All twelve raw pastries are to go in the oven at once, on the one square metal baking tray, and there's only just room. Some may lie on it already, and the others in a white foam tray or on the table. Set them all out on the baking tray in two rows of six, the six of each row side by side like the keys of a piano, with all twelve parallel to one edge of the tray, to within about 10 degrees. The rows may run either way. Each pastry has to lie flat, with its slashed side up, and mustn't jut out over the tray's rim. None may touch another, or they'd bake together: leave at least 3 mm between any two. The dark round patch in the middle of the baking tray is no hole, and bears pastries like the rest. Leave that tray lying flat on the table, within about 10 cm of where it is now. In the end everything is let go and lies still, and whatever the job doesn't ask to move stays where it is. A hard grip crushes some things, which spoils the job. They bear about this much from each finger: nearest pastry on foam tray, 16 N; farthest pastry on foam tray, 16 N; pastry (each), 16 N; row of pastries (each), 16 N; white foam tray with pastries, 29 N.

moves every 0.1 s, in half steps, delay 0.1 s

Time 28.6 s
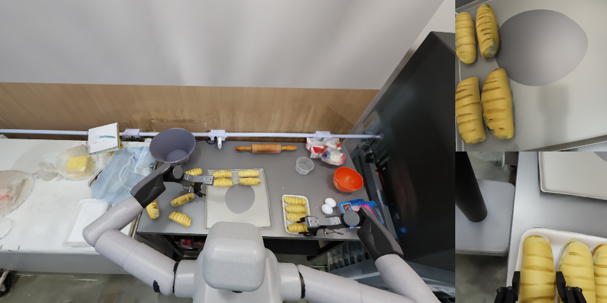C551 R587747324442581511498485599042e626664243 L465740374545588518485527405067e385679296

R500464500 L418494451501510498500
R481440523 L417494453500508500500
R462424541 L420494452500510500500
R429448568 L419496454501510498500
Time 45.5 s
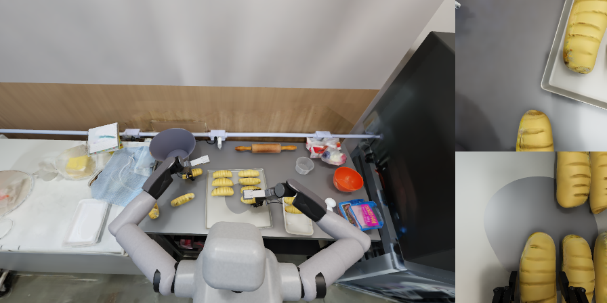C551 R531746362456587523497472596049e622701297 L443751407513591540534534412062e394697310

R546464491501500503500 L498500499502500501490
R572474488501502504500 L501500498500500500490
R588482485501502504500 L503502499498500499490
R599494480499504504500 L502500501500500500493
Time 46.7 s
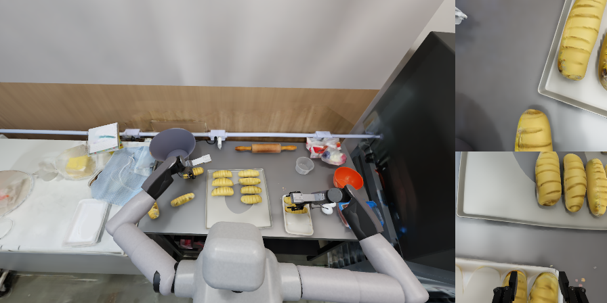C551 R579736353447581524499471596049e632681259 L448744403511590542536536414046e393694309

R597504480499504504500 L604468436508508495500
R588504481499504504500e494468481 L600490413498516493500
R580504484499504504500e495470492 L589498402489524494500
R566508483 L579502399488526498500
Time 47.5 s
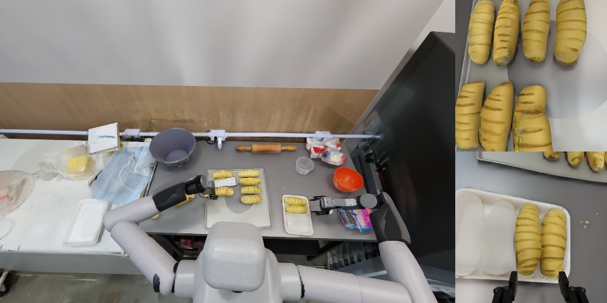C551 R606736348443579525503472596049e631674253 L484739367525591533514530406046e394684312

R499504497e497484503 L544492454508516507500e525440520
R502506494 L521494482507508505500
R501504496 L506498494
hold
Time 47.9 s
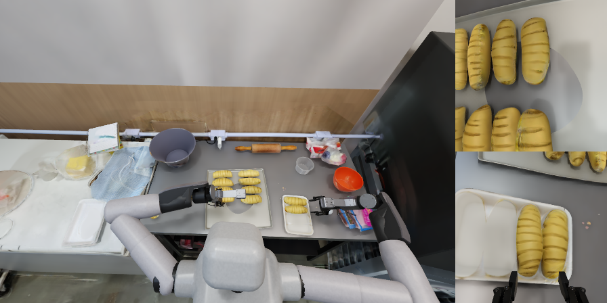C551 R605736348443578524503472596049e631672254 L491738360524591534505534406046e398674315

hold
hold
hold
hold
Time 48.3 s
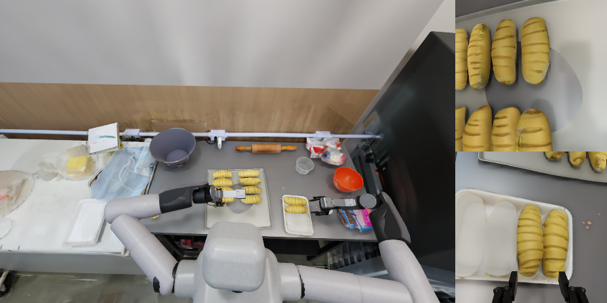C551 R605736347443579524503473596049e631672254 L491738359524591535504535406046e398674315

hold
R476502502 L500522500
R453506502 L499544502
R435516498 L499554496
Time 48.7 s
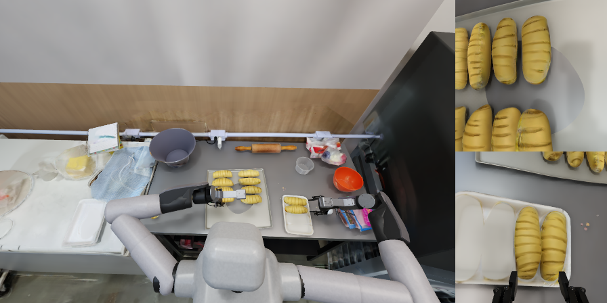C551 R603736348443578525504472596049e631672254 L491741360524590535505535407046e398675315

R433522497 L499550496e503502503
R438528495e498488506 L500536500e505486504
R444530495e499490508 L499520508
R469534493 L500506511500502500514
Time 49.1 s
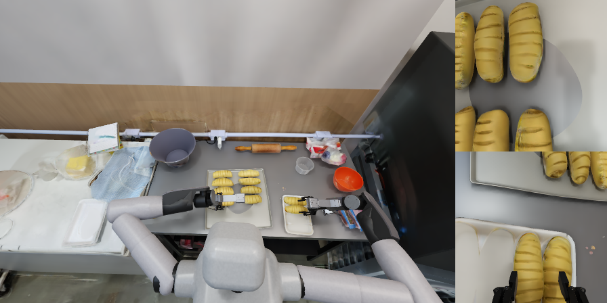C551 R590740349443578526504471596049e631671254 L491749360524591534504534406046e398676316

R488534493 L501502504500502500506
R495522496
R497510497 Le504486501
L496476499e500468494
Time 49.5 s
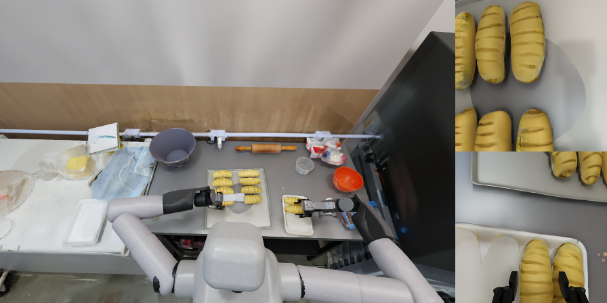C551 R588745348443579525503472596049e631671255 L491750360524591534504534406053e398675315

L494446500
L443450499493490495513
L393464495488482491513
L366480494487478489509
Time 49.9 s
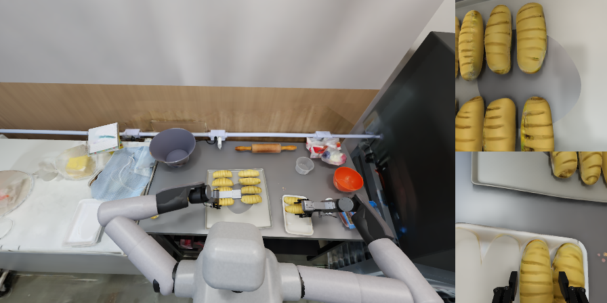C551 R588745348443579524503472596049e631671255 L483742359525592531507530405059e394670308

L367486490486480486500
L366490490484478486500
L366490494486476486500
L368492495486476484500
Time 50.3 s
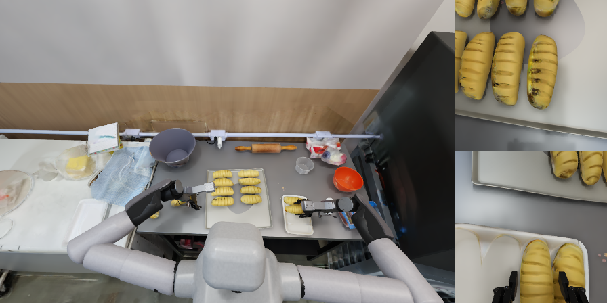C551 R588745348443579524503472596049e631671255 L456740357528593524522518404064e381676283

L369494493487476483500
L369496493489476483500
L371496492489476483500
L400496496492482487500e502508460
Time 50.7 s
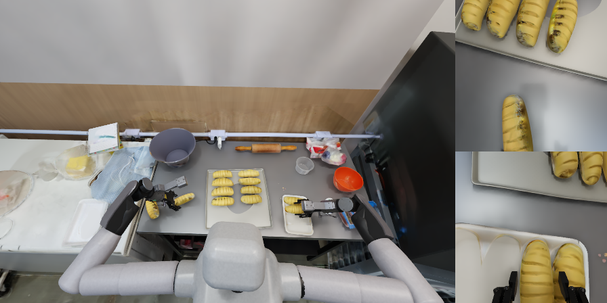C551 R588745348443579524503472596049e631671255 L429739354534592519537506407064e378687266

L426498499495486490500e501492475
L463506495495494496500
L491504497
hold
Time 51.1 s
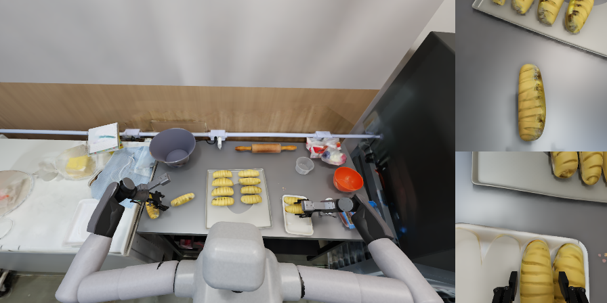C551 R588745348443579524503472596049e631671255 L416739354537591519545500411064e379688261

hold
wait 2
R501500498500500500505
R501500496500500500505
R501502496
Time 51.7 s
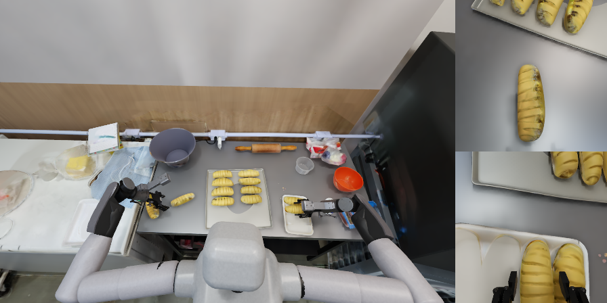C551 R588746348443578524503472596052e631671255 L416739354537591519545500411064e379687261

R499504497
R499506497
R499506497
R498506499
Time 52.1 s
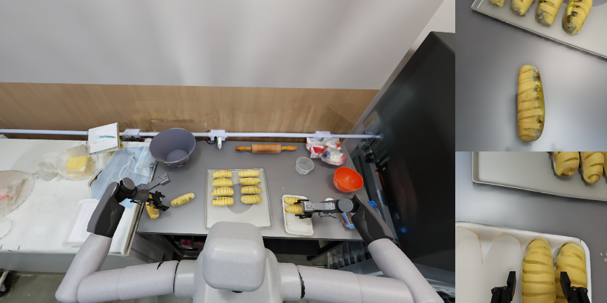C551 R588746348443579524503472596053e631671255 L416739354537591519545500411064e379687261

R498506499
R498504499
R500504500
R500504500
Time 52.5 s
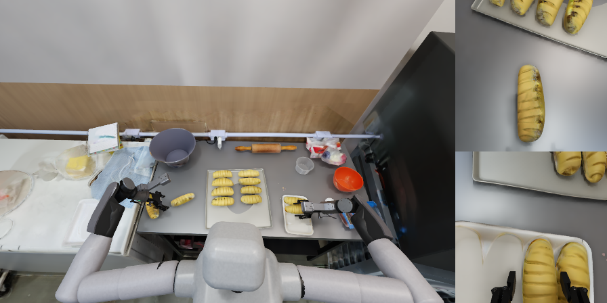C551 R588747348443579524503472596053e631671256 L416739354537591519545500411064e379687261

R500506500
R500500500
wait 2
R501498498
hold
R500498487 L518504509
R501496479 L537506520
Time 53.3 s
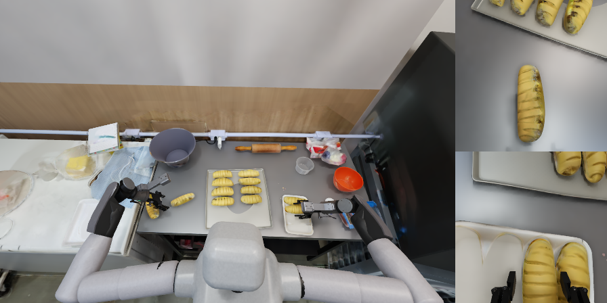C551 R588748347443578524503472596053e631671255 L417739354537591519545500411064e379687262

R499498485 L560512528
R500500494 L574518535
R499502502 L570526530
R500504506 L558532523
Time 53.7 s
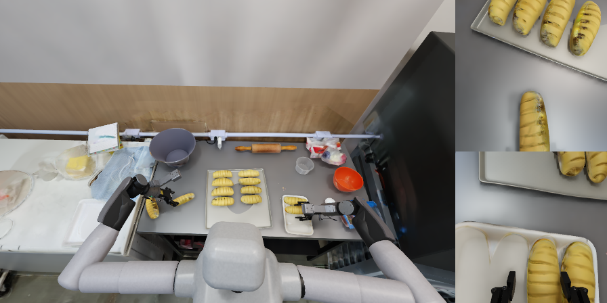C551 R588747345443578525503472596054e630669254 L429741361538590520545501411065e378684269

R498506506 L530540511
R499506502 L509546499
R500504500500500500495 L499536496
R500504500500500500495 L499524497
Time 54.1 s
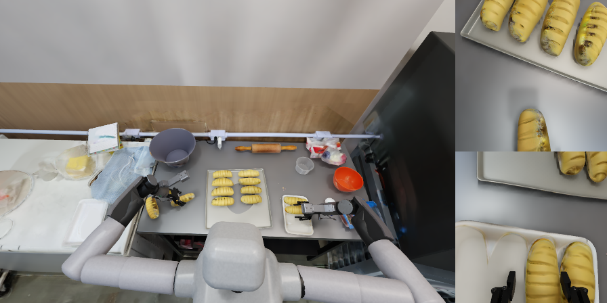C551 R588748346443579524503472596053e630670255 L435748363537591519544501410065e379682275

R500502500500500500490 L498512499499500497495
R499502497500498500490 L496508499499500497495
R499504496500498500490 L496504499500500500490
R499504496498500499492 L496504499499500502490
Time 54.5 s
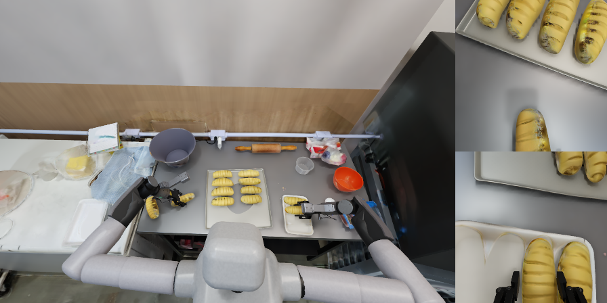C551 R588748347443578525503471596043e630670255 L435750363538590519544500410060e379683275

R500506494498500499492 L496502499500498500490
R500504494498498499494 L498502499498498499490
R500504494498498499495 L498502499500500500491
R500504494498498499495 L498500499500500500494
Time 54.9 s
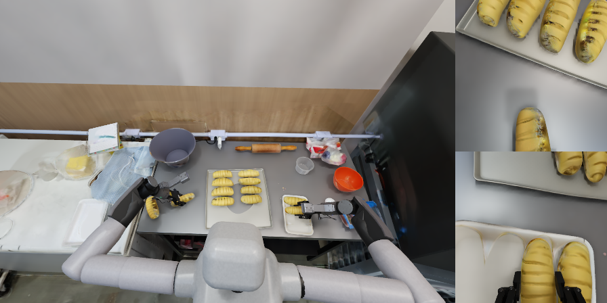C551 R588748347443578525503471596040e630670255 L435751363538590519544500410047e379683275

R499504496498500499505
R499504496
R499504496
R499502496
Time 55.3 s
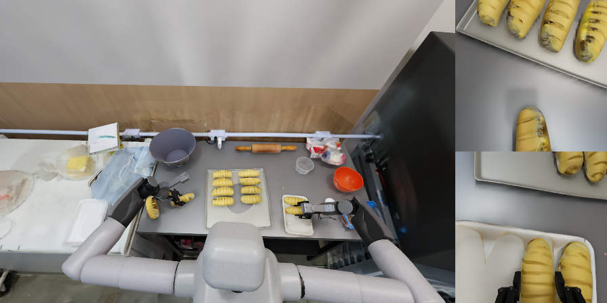C551 R588748347443578525503472596040e630670255 L435751363538590519544500410045e379683275

R499500496
R499486496 L500500500500500500495
R499470496 L500500500500500500505
R478450503 L500480500
R459438508 L500458500
R426446505504496501500 L544444495502510501500
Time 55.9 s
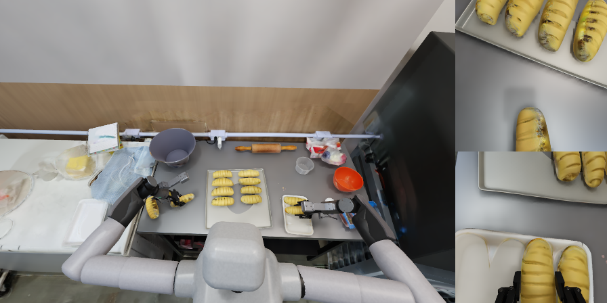C551 R585742346444579523504474597040e630669254 L435749362538591517544499410044e379682275

R407458505504496501500 L585444482504518501500
R385476505504494501500 L620458469504528499500
R375488506504494501500 L627472465504530499500e511500557
R367492503503494503500 L633484461502530501500e518506573
